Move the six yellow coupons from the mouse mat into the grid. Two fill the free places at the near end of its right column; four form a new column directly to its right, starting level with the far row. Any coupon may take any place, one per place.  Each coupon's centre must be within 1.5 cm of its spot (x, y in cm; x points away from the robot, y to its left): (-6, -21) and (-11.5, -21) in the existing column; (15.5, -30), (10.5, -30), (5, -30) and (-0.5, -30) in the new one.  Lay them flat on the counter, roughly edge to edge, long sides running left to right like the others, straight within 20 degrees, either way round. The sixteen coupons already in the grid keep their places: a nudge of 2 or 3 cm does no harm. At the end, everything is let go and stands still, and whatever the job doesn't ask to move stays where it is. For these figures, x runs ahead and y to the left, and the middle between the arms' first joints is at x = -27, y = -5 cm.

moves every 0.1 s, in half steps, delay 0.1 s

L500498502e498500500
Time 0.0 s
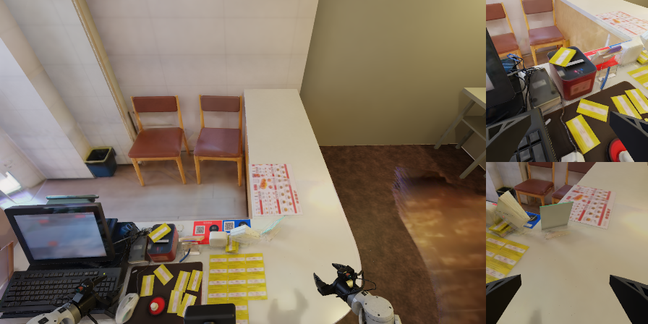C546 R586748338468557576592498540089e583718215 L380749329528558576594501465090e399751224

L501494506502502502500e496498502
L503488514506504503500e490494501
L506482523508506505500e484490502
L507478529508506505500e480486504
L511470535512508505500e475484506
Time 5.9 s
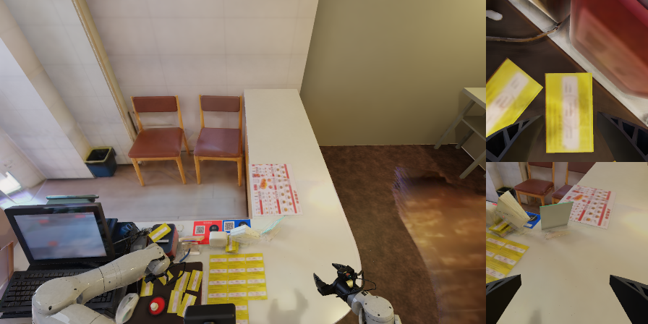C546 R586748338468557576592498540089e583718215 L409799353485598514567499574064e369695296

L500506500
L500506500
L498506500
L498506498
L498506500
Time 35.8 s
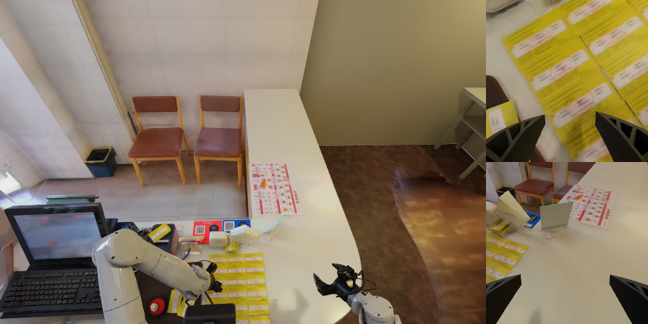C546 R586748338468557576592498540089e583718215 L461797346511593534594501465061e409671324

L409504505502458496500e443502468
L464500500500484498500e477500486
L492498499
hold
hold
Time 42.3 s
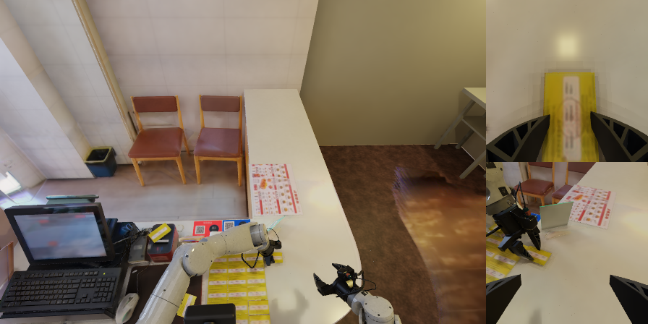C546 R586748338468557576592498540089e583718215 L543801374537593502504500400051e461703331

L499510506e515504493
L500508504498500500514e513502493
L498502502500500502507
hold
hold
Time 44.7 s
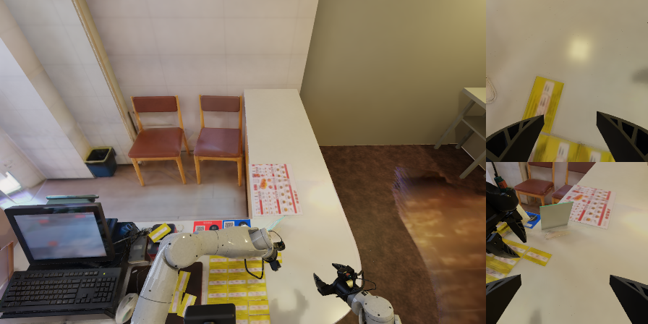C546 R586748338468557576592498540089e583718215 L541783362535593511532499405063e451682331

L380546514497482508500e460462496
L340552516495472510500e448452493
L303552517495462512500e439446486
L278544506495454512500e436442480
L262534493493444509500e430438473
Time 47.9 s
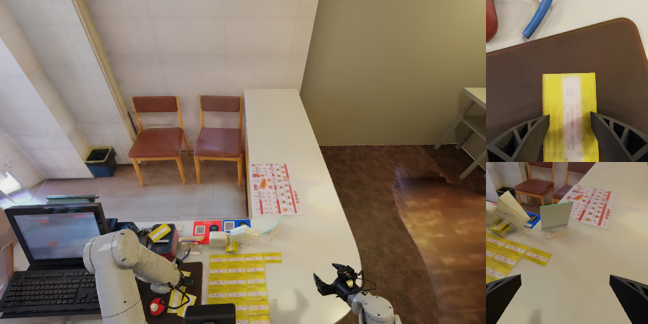C546 R586748338468557576592498540089e583718215 L433803346504597524599500483051e414660319

L500486498500500500506
L500470498
L524452504500508500500e493466467
L550444507500516500500e502462464
L563440510504520498500
L563440508504520500500
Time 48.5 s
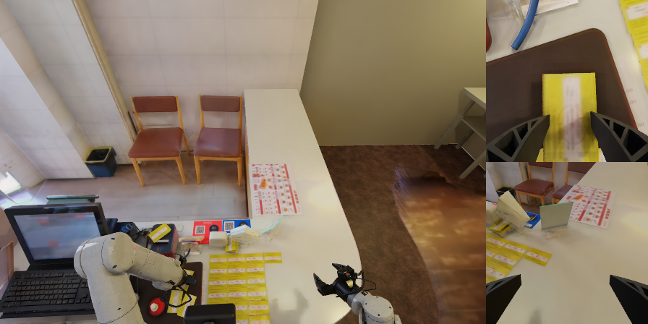C546 R586748338468557576592498540089e583718215 L441793345507597523597499474051e414654314

L536462506502512500500
L511484507e497494492
hold
hold
hold
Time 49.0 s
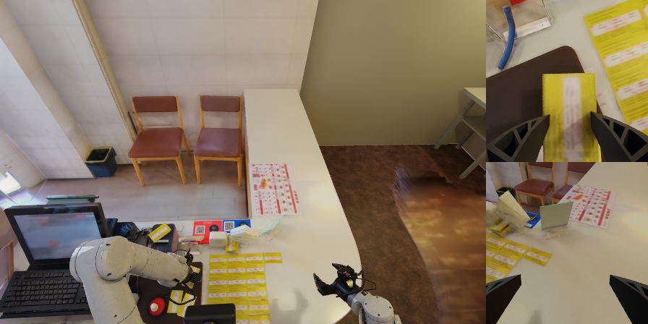C546 R586748338468557576592498540089e583718215 L445788346508597523595499470051e416651310

hold
L506500505500504502500e504502502
L518502518502512502500e513506511
L540508538502524500500e526512523
L564512548500536500500e537522534
L585516555502546500500e548530543
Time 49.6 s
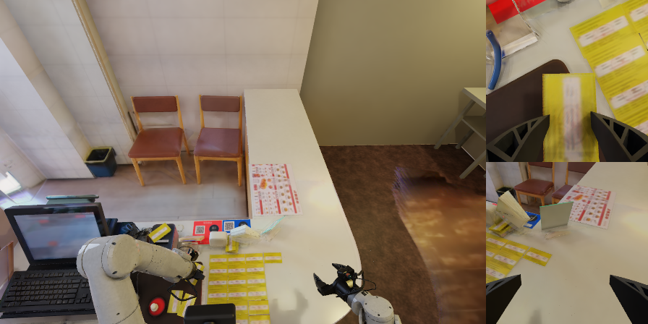C546 R586748338468557576592498540089e583718215 L453789352511597522589501454051e421654314

L607522553500554500500e558540548
L626528545498560502500e565550551
L643530536500562502500e570558549
L657530521498560502500e574566545
L664530508496558500500e576572540
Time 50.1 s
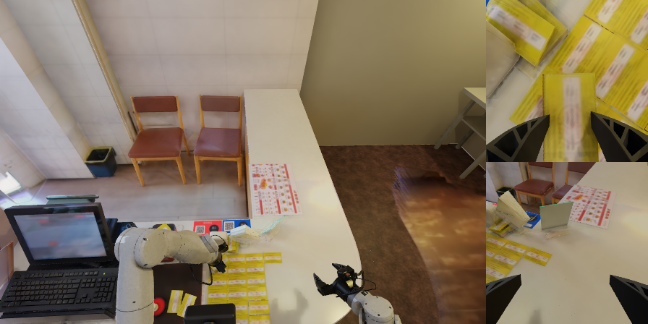C546 R586748338468557576592498540089e583718215 L485794364518597514552502415051e436665325

L667526496498554500500e577576532
L662522484498546500500e574578523
L659516476498540498500e571576515
L644510470498532496500e566572506
L626506466496526496500e558564500
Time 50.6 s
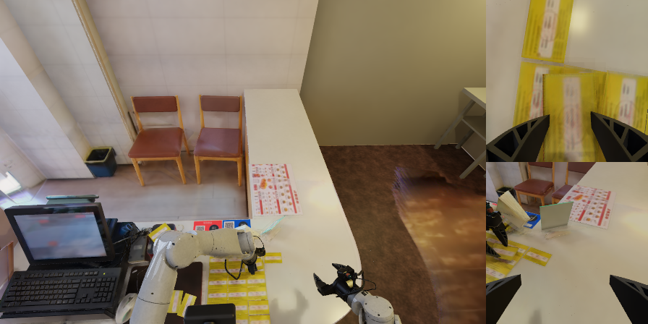C546 R586748338468557576592498540089e583718215 L525798362522597505514502401051e454682330

L606502468496518498500e551556495
L585500472498512498500e541546494
L563500476498508496500e529534493
L536500483e517520496
L515500493e508510499
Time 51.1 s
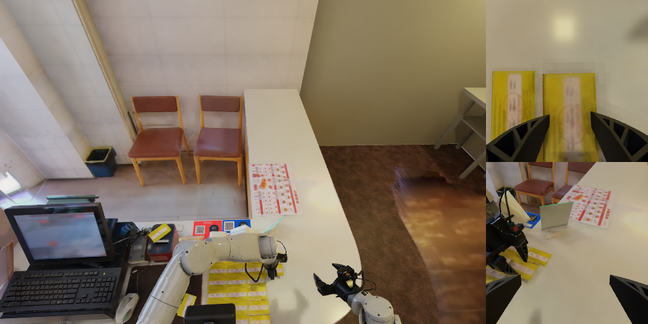C546 R586748338468557576592498540089e583718215 L543797356524597502504501400051e463693329

L504502496
hold
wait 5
L501508508
L500516518
L498520522
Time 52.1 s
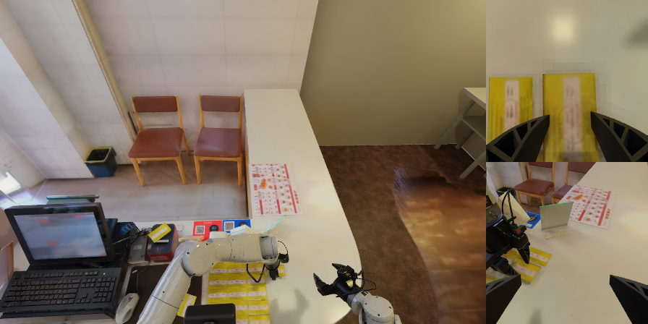C546 R586748338468557576592498540089e583718215 L544799358524597501504500400051e464695329

L498520520
L501516514
L501514508
L500508504498500500514
L500502500498500500511
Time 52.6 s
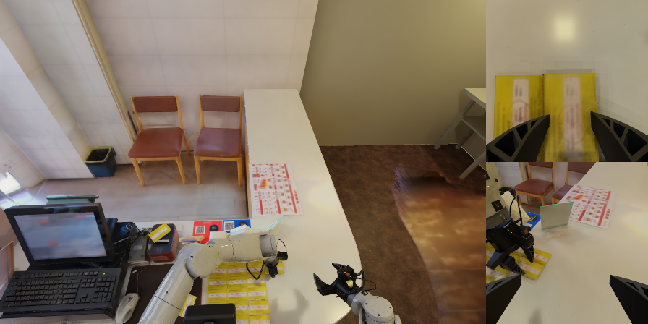C546 R586748338468557576592498540089e583718215 L544802361524597501504500400055e466698329

L500500502500500500506e506494497
hold
L500498504
hold
L500484502
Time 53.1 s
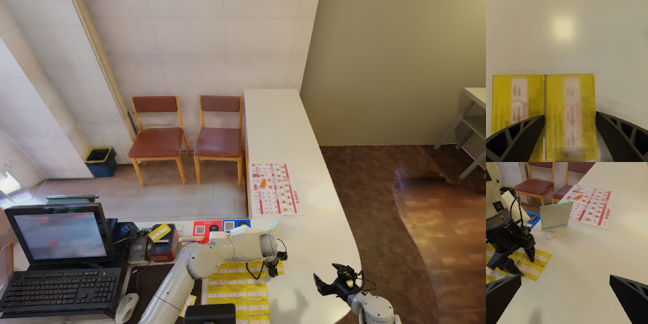C546 R586748338468557576592498540089e583718215 L544802361524597501504500400062e465697329

L500472500
L479454486500484500500
L459444472500468500500
L451438465500464500500
L451438465500464500500e446424499
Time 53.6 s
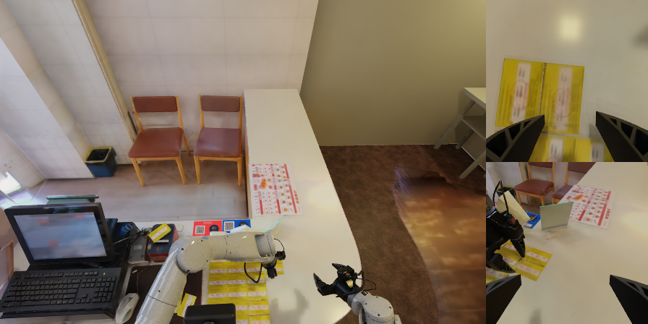C546 R586748338468557576592498540089e583718215 L537792356523597505523500403062e458688330

L451438465500464500500e455420490
L449438471502464500500
L470462483502480500500
L488486499
hold
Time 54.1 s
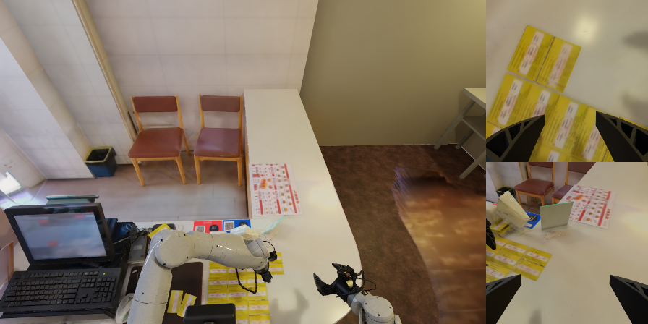C546 R586748338468557576592498540089e583718215 L529781349522597510543500410062e448675329

hold
hold
L485504507500496500500e492498501
L448512521502488502500e470492503
L394524538504476504500e441484502
L345532541503466506500e414478500
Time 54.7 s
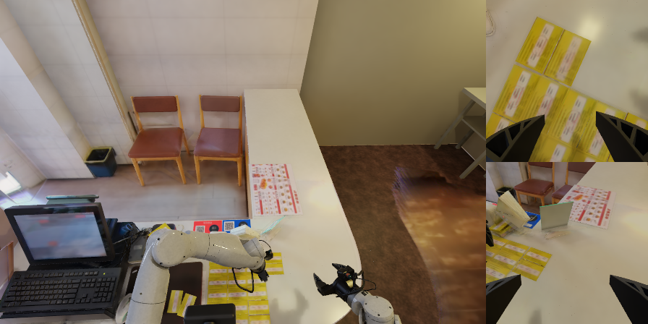C546 R586748338468557576592498540089e583718215 L519784353520597514551502414062e441673329

L306536529501458510500e392478493
L287538501497450508500e379478484
L282540464493444505500e370482471
L296536428489442507500e371490461
L327530397485444505500e380498454
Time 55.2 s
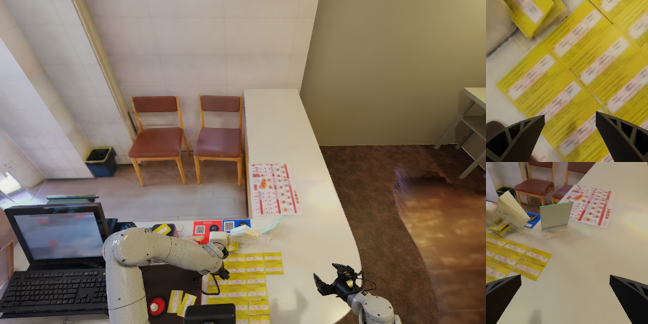C546 R586748338468557576592498540089e583718215 L467794349506598517583505445062e414669324

L365524380484450500500e392504449
L401516382484456498500e410508451
L437508401486466499500e434510459
L468504439492480499500e460508476
L488502475498492500500e485504490
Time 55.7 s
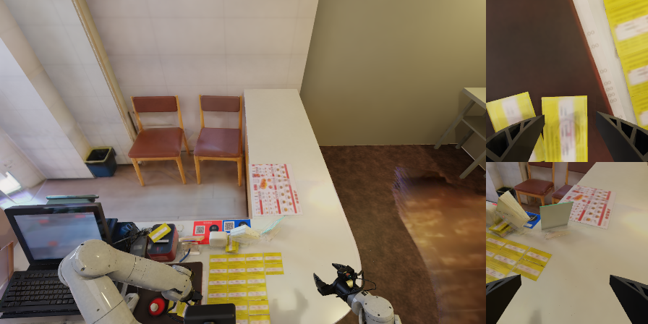C546 R586748338468557576592498540089e583718215 L445797324502600507597500476062e394670315

L497500494
hold
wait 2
L496512502500502500500
L494524503500504500500
L496520502
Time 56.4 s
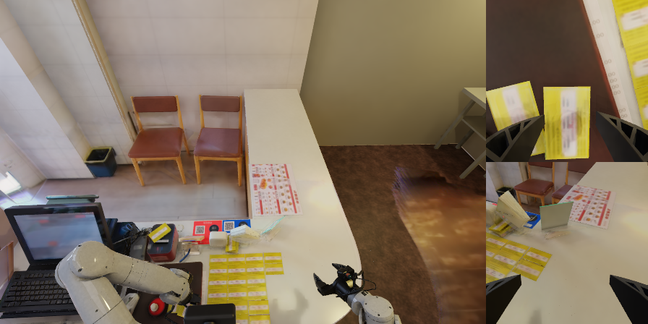C546 R586748338468557576592498540089e583718215 L444799324502600508597500475062e393671315

L498516498
L500518498
L500518496
L500514496
L500508498
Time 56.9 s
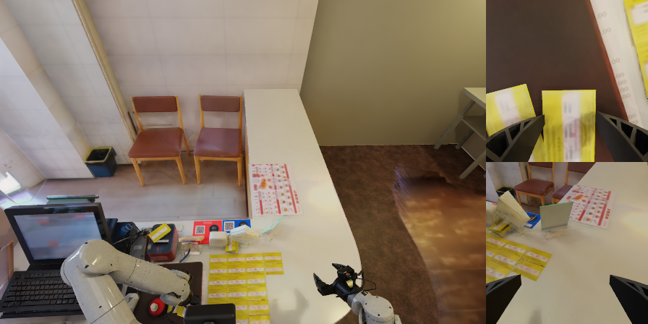C546 R586748338468557576592498540089e583718215 L444803324502600507597500475062e393674317

L500504500
L500502500498500500485
L500502498498500500485
L500502498500500500492
hold
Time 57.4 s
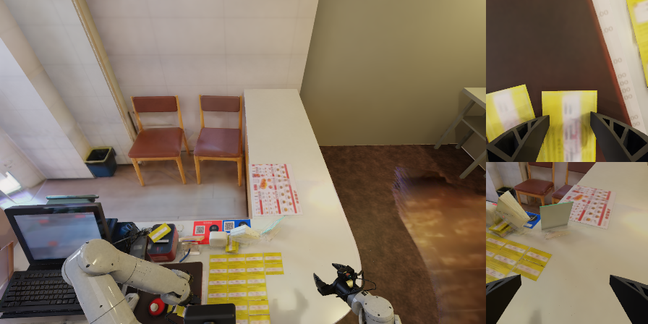C546 R586748338468557576592498540089e583718215 L444803324502600507597500475051e393674317

hold
hold
L500486498500500500506
L500470498
L500430504500516500500
L499398508502532500500
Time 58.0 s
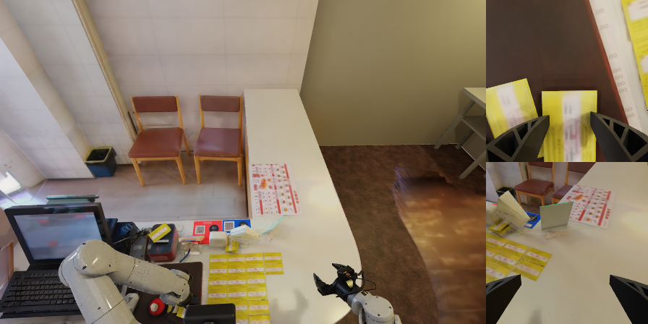C546 R586748338468557576592498540089e583718215 L443797322501600504595500469051e392671314

L502428518506520499500
L502472518506504499500
L501496506
L502498504
L502498502
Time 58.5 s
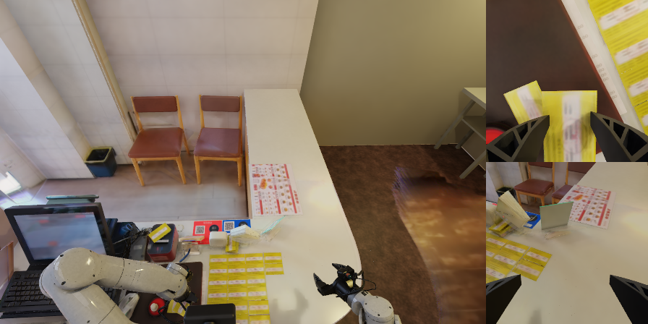C546 R586748338468557576592498540089e583718215 L444788324502600506592500461051e391663307

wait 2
L503500510502502498500e502500500
L507502531504508500500e513498511
L514504558508516503500e531496527
L530508579510524503500e552498543
L547510593510532505500e569502553
L570514601512540505500e584508561
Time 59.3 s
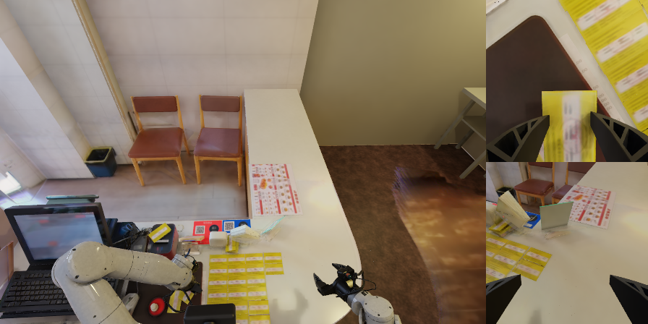C546 R586748338468557576592498540089e583718215 L450789340503599513584504446051e401664314

L597516600510548503500e596518564
L624520587506552501500e608528563
L652522571506552501500e617538558
L674524545504554500500e624550550
L691524517500554496500e625556538
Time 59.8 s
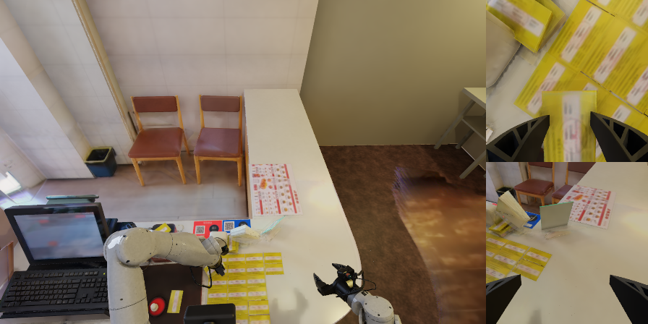C546 R586748338468557576592498540089e583718215 L484792362510598517552510415051e427670327

L698524487497550494500e622562524
L695520463495546493500e619564514
L685516442495542493500e610564501
L666512430495534493500e597560492
L644506426493528493500e584554486
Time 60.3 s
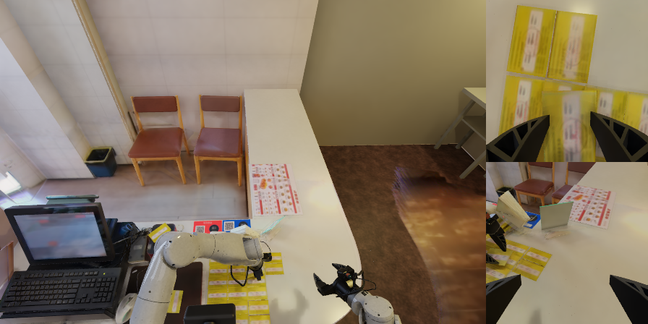C546 R586748338468557576592498540089e583718215 L531795353520598508515505401051e454684331

L615502431493522493500e568544483
L584500446494514495500e550532485
L548502467496508498500e529520491
L519502486e513510495
L502502496
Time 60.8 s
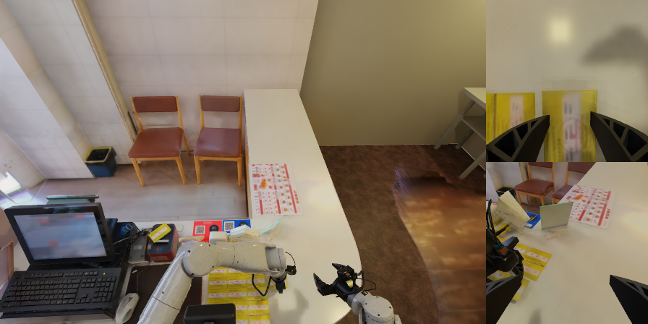C546 R586748338468557576592498540089e583718215 L550795343524597501504500400051e466691328

hold
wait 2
L499510508
L500518516
L498522520
L498522518
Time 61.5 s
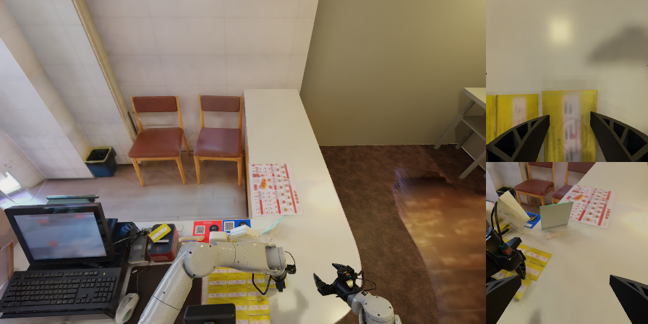C546 R586748338468557576592498540089e583718215 L550798345525597501504500400051e467693328

L499518514e515504491
L499514510e515500491
L499506508502500502514
L500500504500500500507
hold
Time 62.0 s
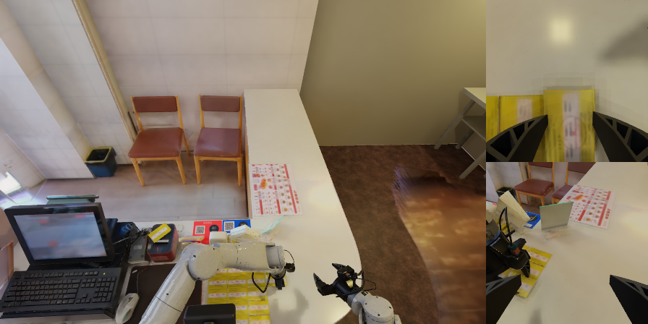C546 R586748338468557576592498540089e583718215 L550800347524597501504500400060e469694327

hold
hold
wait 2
L500486502
L500472502
L470450501502484500506
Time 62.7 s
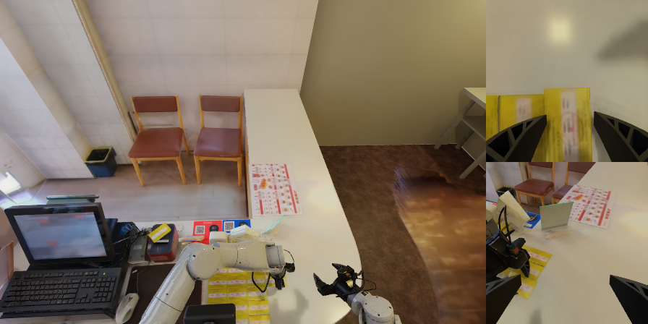C546 R586748338468557576592498540089e583718215 L549798347524597500503500400058e467692327

L440436500500468500506
L457454504500480500500
L487482507
hold
hold
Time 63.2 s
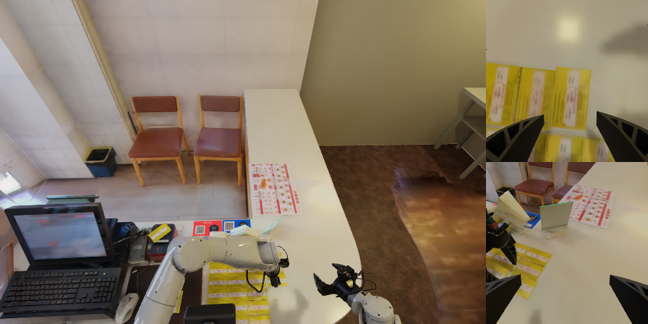C546 R586748338468557576592498540089e583718215 L542790347524597504517500401063e459684329

hold
L489500507500498500500e494496501
L455506530504490502500e477486506
L406512561508480505500e451472509
L355516584509472507500e427460509
L312514592509460507500e403450505
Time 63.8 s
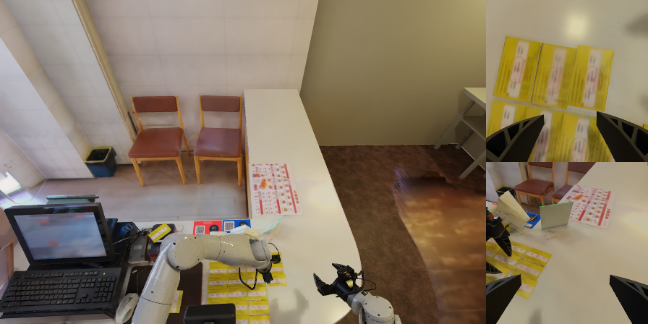C546 R586748338468557576592498540089e583718215 L525793357521597511529504404063e449680330

L275510582510450505500e386444495
L251506556508442505500e373440481
L241502521506432505500e365444467
L251500479502426500500e362452452
L273504435498424496500e365462440
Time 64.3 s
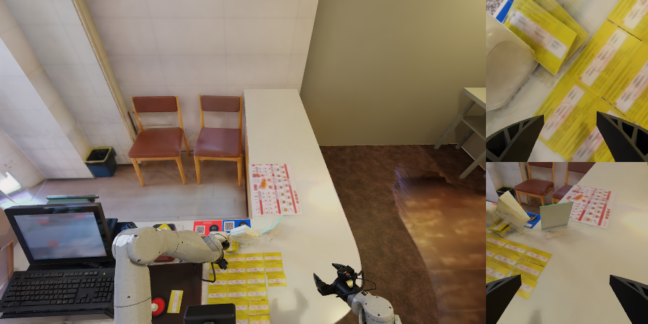C546 R586748338468557576592498540089e583718215 L464795367508597525575511434063e420668324

L311506403495426493500e374474431
L355508379491430491500e386486429
L400506376489438491500e404496430
L437506381489448491500e423502440
L467504408491462493500e444506452
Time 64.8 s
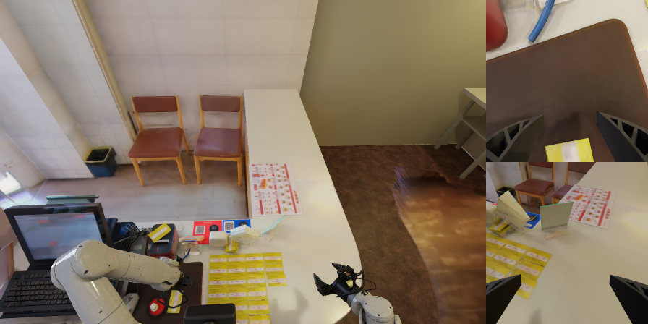C546 R586748338468557576592498540089e583718215 L430797338500598520599502488063e394664310

L486502442492478495500e467506471
L498500482498492498500e487502487
L498498498
hold
hold
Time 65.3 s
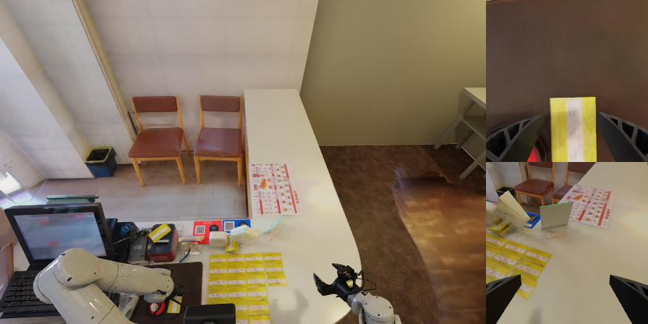C546 R586748338468557576592498540089e583718215 L428797331500598517600500497063e388665306

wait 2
L502512496500498500500
L507524495
L505520492498498500500
L500516496
L500518500
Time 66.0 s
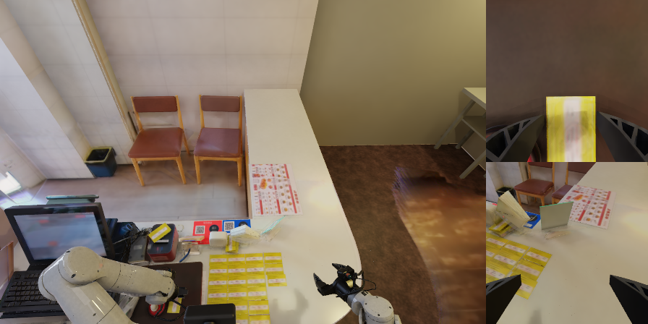C546 R586748338468557576592498540089e583718215 L428801331500599517600500499063e389667308

L502516498
L502512498
L500508502
L500504502
L502500500500500500483
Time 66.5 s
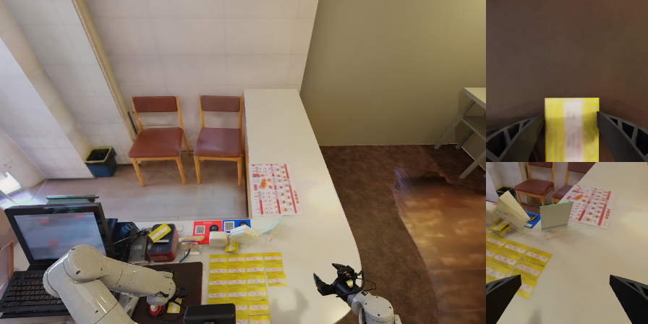C546 R586748338468557576592498540089e583718215 L428803330500599517600500499063e389669310

L502500500500500500483
L502502500500500498491
hold
hold
hold
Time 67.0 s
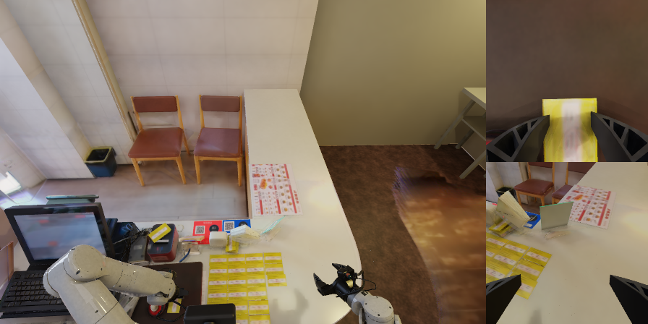C546 R586748338468557576592498540089e583718215 L429803331500599517600500499051e389668309

L500486500500500500506
L500470500
L532448503502516500500
L560434506502532500500
L543456508502522500500
L511484509504506500500
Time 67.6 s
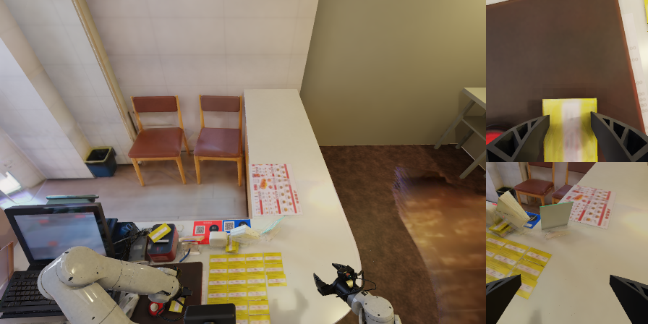C546 R586748338468557576592498540089e583718215 L436793331503599517599500485051e391662306

hold
hold
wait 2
L501498508500502500500e504498502
L509498531504512502500e519496514
L522498560508524505500e537494530
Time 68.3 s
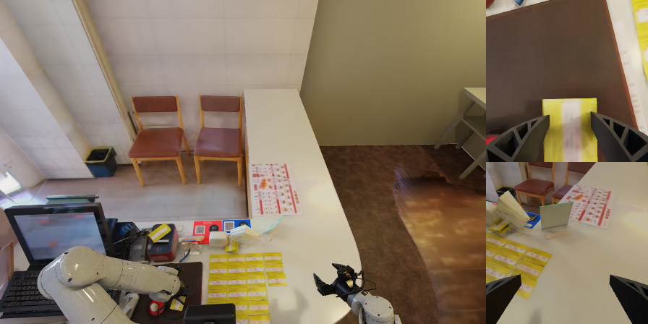C546 R586748338468557576592498540089e583718215 L437792334503598518598501482051e395661308

L540500582509536507500e558496544
L565500597509546507500e575500554
L595502598509554507500e593506559
L630504591510560505500e607514561
L664510570506564505500e619526560
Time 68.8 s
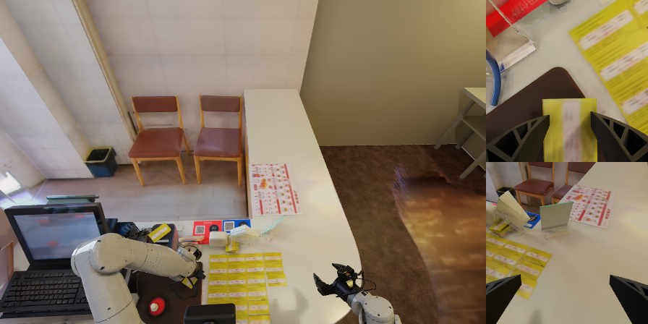C546 R586748338468557576592498540089e583718215 L457791358507596526581509442051e414662319

L693514543502568504500e627538553
L716516509498568502500e630548543
L728516474496564498500e630554529
L729516442494560495500e627558517
L715514415490554495500e618560506
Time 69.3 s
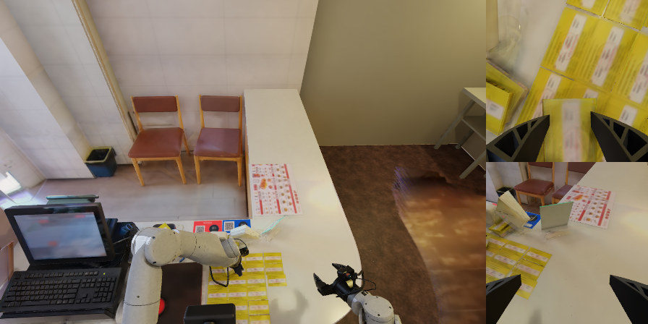C546 R586748338468557576592498540089e583718215 L510794359519597517536510407051e444672328

L695508399489546493500e605558494
L667502394491538493500e590552487
L632498403490528495500e572544485
L596496419490520495500e552534485
L557496449494512497500e529520491
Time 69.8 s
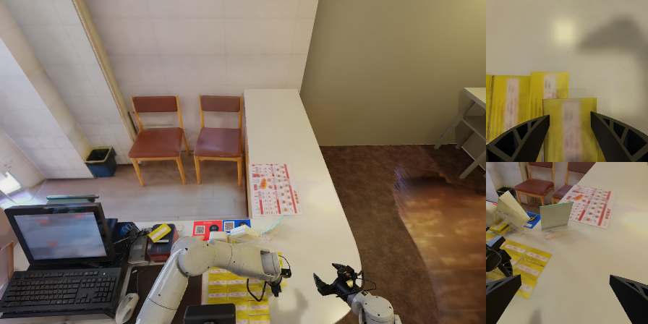C546 R586748338468557576592498540089e583718215 L548794336527596503506501400051e465683326

L522500478e513508495
L507502493
hold
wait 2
L500512498
L500524498
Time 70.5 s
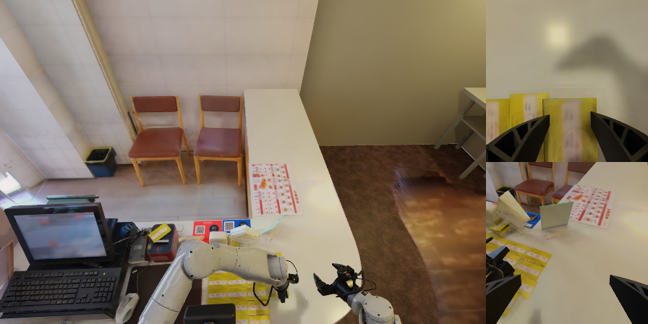C546 R586748338468557576592498540089e583718215 L551794334527596501504500400051e468686326

L498530498
L498530498e497532510
L500522500e493528509
L502514496
L500510500
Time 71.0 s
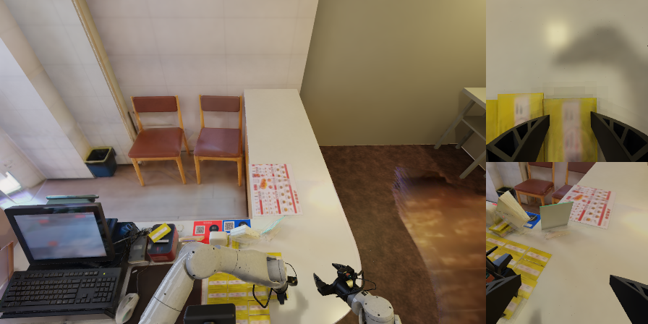C546 R586748338468557576592498540089e583718215 L551800333527596501503500400051e468691327

L500506502500500500514
L500502502500500500507
hold
hold
hold
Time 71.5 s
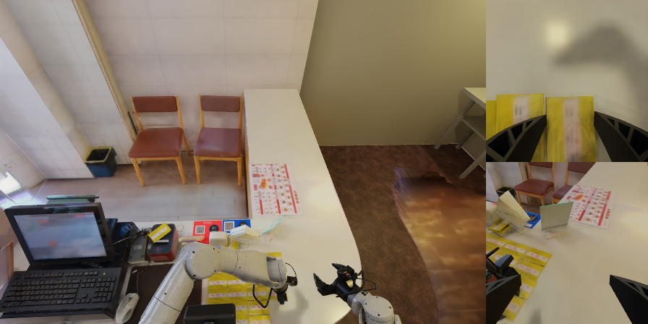C546 R586748338468557576592498540089e583718215 L551801334527596501503500400058e468691327

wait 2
L500486500
L500472500
L468442501500500498506
L434420501502500498506
L419408508
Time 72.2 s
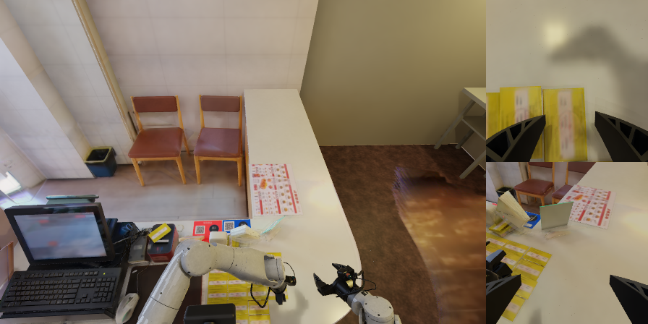C546 R586748338468557576592498540089e583718215 L544792332527596500503499400063e461684327

L419406506
L419406506
L419406506
L453442505
L487478507
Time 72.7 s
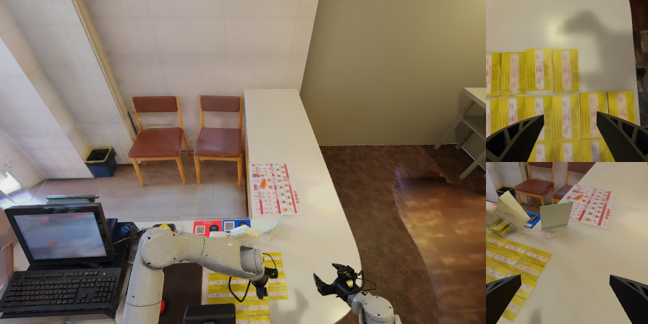C546 R586748338468557576592498540089e583718215 L526771333528596501503500400063e442668327

hold
hold
hold
hold
hold
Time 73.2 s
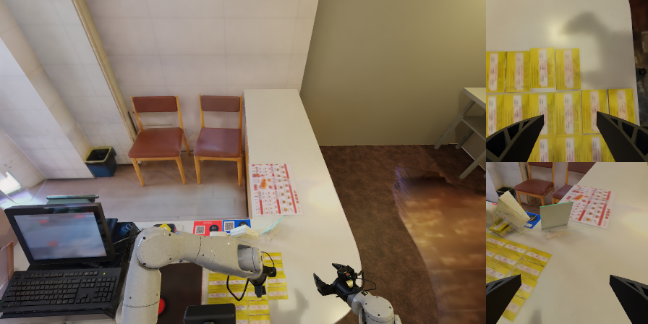C546 R586748338468557576592498540089e583718215 L526771333528596501503500400063e440666326

hold
hold
hold
hold
hold
